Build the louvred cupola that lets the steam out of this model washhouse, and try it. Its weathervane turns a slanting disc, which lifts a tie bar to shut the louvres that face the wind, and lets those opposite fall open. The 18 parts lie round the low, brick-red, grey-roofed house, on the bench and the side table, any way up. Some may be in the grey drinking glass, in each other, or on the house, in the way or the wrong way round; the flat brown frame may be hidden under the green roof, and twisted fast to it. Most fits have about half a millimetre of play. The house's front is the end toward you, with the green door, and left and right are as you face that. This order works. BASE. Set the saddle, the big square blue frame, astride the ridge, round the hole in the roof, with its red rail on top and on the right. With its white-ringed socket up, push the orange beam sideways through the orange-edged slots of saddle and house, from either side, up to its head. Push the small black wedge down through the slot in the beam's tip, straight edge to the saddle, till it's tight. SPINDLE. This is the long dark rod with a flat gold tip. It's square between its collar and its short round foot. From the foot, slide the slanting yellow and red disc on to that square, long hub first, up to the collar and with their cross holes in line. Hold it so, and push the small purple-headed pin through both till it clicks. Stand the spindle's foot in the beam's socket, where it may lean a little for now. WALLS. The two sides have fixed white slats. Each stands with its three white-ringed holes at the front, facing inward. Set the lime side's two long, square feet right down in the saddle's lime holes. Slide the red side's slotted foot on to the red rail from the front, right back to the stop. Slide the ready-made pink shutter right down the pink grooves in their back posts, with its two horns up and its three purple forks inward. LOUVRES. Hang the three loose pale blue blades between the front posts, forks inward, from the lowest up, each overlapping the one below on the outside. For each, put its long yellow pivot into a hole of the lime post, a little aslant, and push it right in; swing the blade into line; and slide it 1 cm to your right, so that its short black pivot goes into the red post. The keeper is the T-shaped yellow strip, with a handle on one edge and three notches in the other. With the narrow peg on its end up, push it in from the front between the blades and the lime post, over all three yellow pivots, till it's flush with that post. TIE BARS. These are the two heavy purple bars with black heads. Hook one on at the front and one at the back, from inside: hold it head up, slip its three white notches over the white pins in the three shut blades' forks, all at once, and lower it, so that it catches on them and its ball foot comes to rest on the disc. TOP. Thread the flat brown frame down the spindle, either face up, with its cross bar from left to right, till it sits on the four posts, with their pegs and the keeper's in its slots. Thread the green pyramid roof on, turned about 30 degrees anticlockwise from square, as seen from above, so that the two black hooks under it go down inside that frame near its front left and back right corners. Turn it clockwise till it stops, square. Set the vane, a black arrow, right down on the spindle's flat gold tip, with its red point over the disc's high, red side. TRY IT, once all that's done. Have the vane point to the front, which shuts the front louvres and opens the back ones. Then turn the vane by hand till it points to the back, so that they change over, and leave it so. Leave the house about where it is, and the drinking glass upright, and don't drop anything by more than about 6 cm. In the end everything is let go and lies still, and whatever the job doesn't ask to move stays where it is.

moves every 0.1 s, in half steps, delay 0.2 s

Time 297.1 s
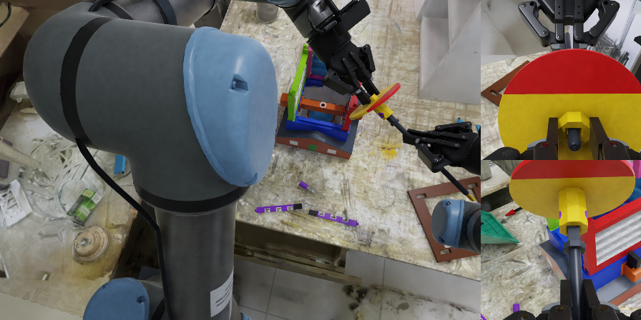C565 R572653328436551557572515568010 L557645346556549434429487431024

L505502494
L505502494
L505502494
L504502495
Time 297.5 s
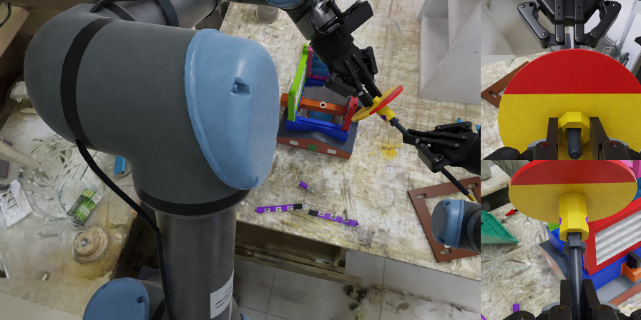C565 R572653328436551557572515568010 L557645345556549434429487431024

hold
L501500498
L501500498
L504500498
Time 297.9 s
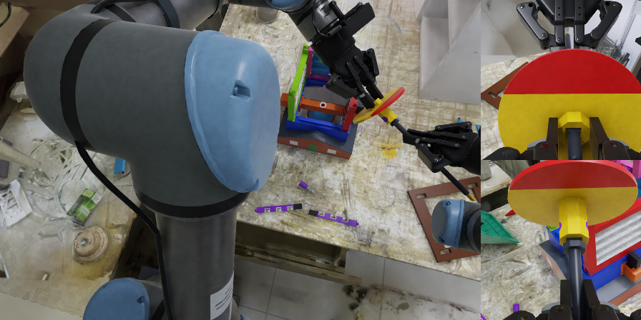C565 R572653328436551557572515568010 L558645344556549434429487431024

L504502498
L502502497
L502502497
hold
L502500497
L502500497
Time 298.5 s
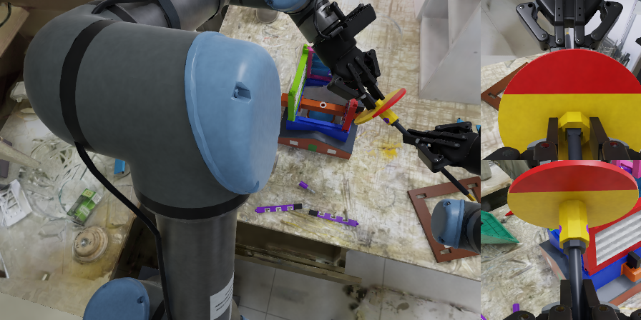C565 R572653328436551557572515568010 L559646344556549434429487431024

L504502495
L505502497
L507502495
L500500500
hold
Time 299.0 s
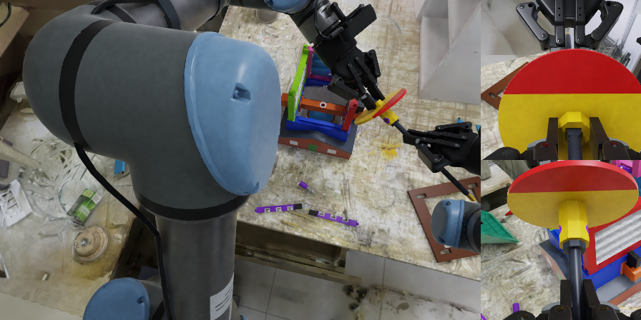C565 R573653328436551557572515567010 L559646344556550434429487430024

hold
hold
hold
L500502500500500500516
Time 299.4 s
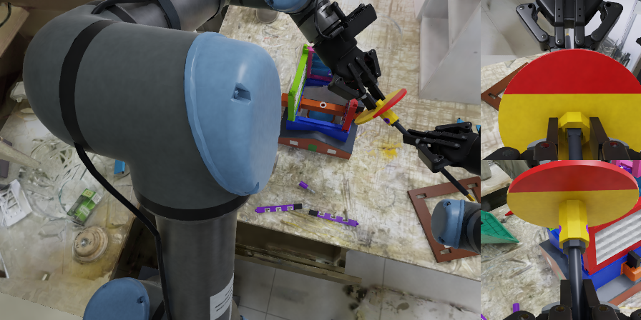C565 R573653328436551557572515567010 L559645344556549434429487431024

L500502500500500500516
L500502500500500500516
L500500500500500500512
hold
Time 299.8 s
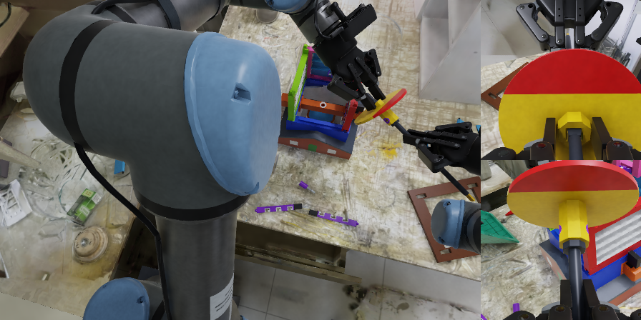C565 R572653328436551557572515567010 L559646344556550434429488431040

hold
L494498508
L488496516
L478492524
L477494525
L480494522
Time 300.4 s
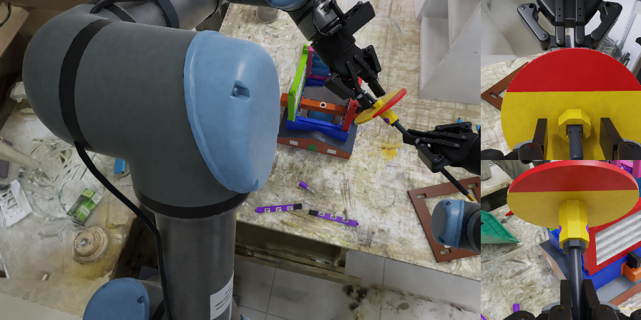C565 R572653328436551557572515568010 L557645346556549434429488431040

L477500520
L473504517503498502500
L468506518
L478504511
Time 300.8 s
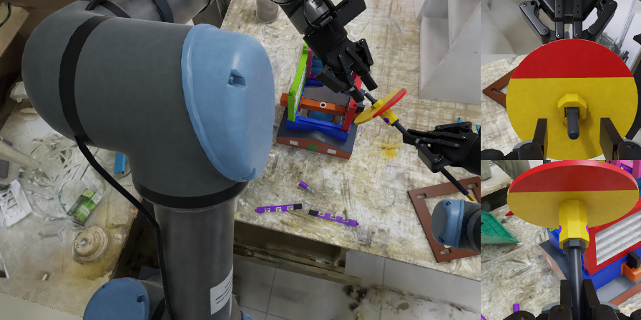C565 R572653328436551557572515568010 L553644350556550434429488430040

L478500505504500501500
L476498498508498503500
L467498497510498503500
L465498495509496505500
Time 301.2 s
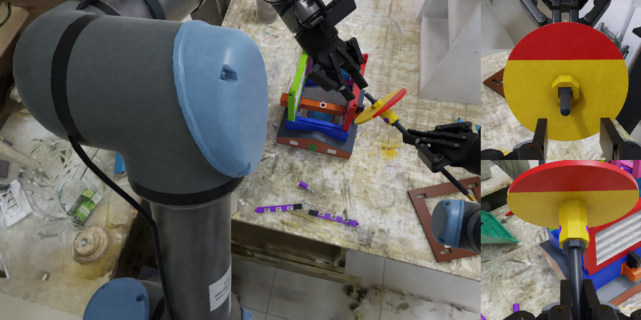C565 R572653328436551557572515568010 L549645351556553436430489429040

L466498498508498503500
L471498498506498502500
L474496494506498502494
L473496489508498503494
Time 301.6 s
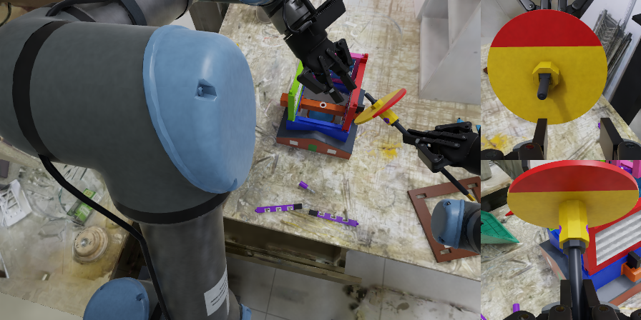C565 R572653328436551557572515568010 L543644350556557439431490428040

L469494488509496505494
L469494488509496505500
L469492488508496503500
L470492486508498503500
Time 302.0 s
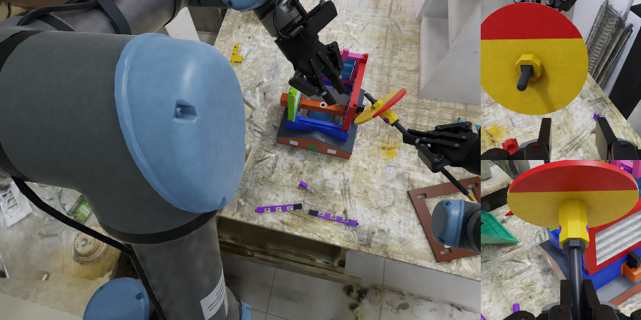C565 R572653328436551557572515568010 L538644348556561444433493426034

L473494489506498502500
L476504488508498503500
L477512487505498504500
L478518485506498505500
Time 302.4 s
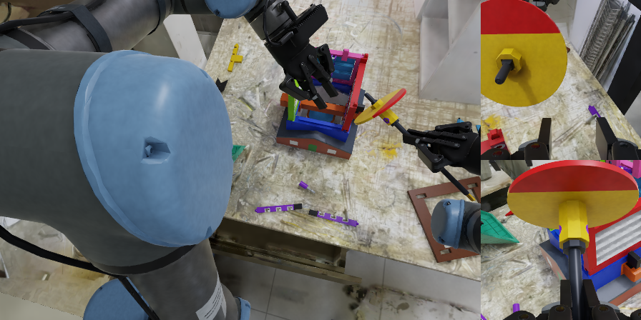C565 R572653328436551557572515568010 L533643345555564447434494425034

L478518485505498504500
L478520485506496502500
L476518486506496502500
L480514489506498502500
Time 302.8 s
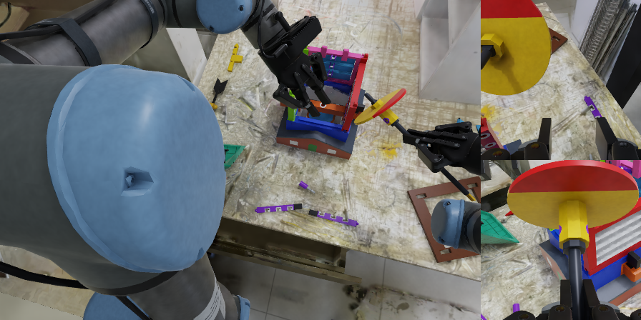C565 R572653328436551557572515568010 L530647342555567450435495424034

L486518492
L491524493503500502500
L489530491
L488530493503498502500
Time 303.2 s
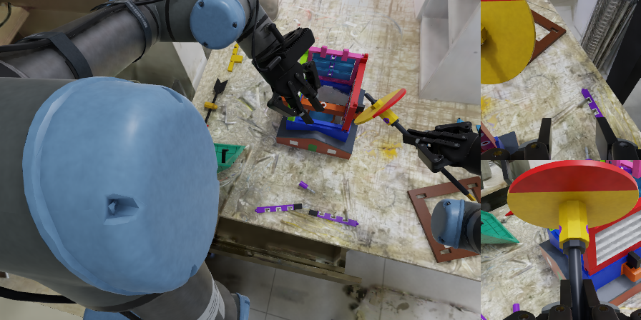C565 R572653328436551557572515568010 L527650340554569452436497423034

L488530493
L489530491
L489528491502498501500
L492522494
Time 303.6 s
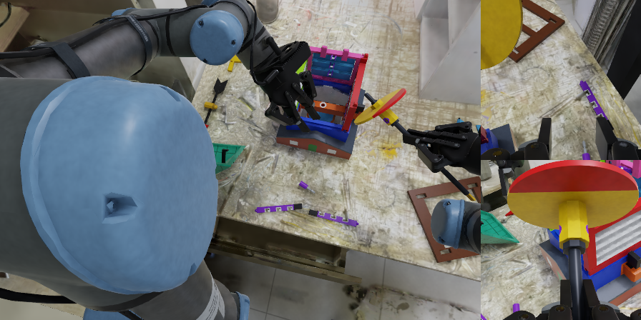C565 R572653328436551557572515568010 L525655338554570453437497423034

L492524497503498502500
L492526497
L492532494
L492532494
